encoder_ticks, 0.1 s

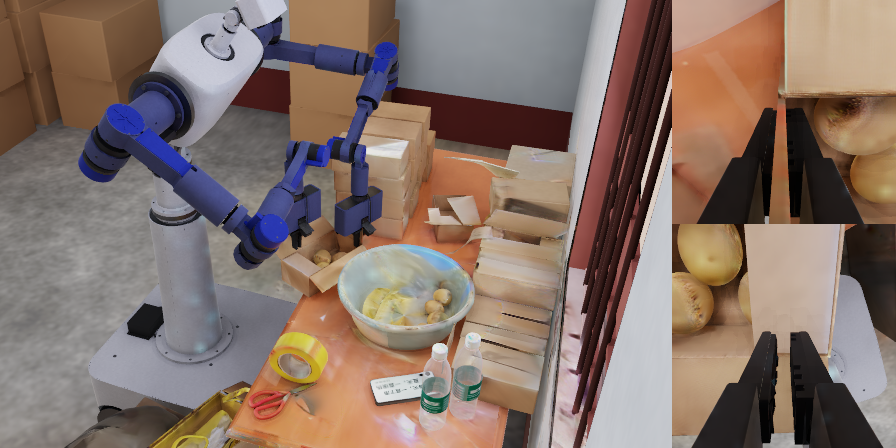R joints -2 91 10 -97 54 102 116, 268 -48 122, 0 0 -100, -43 -90 0, 6. L joints -31 87 27 -92 -85 63 -65, 398 84 69, -1 0 -100, -44 -90 1, 3. Camera 923 -1533 1293, -28 78 -56, 94 34 0
2025,3079,2159,946,2663,3214,3368,6,1698,3034,2353,998,1079,2765,1309,3

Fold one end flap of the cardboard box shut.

2027,3132,2105,927,2669,3211,3454,5,1698,3034,2353,998,1079,2765,1309,0
